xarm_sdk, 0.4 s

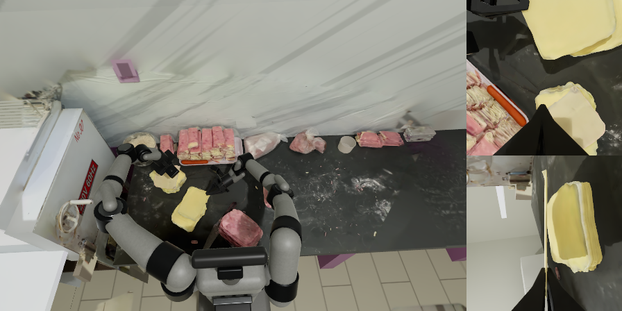R 403 91 81, -42 87 -28, 12 -25 -96, 1. L 460 230 209, -4 -35 -93, -62 74 -26, 0. Camera -142 -11 1180, 57 -2 -82, -7 -100 -1
right.set_servo_cartesian([402.7, 90.5, 81.2, -106.1, 0.1, 25.7])
right.set_gripper_position(14)
left.set_servo_cartesian([460.1, 230.0, 209.0, -164.6, -14.1, -144.2])
left.set_gripper_position(0)

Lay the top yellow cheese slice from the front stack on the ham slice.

right.set_servo_cartesian([434.2, -4.3, 99.4, -106.2, 0.2, 11.0])
right.set_gripper_position(0)
left.set_servo_cartesian([460.4, 229.9, 209.2, -164.5, -14.1, -144.2])
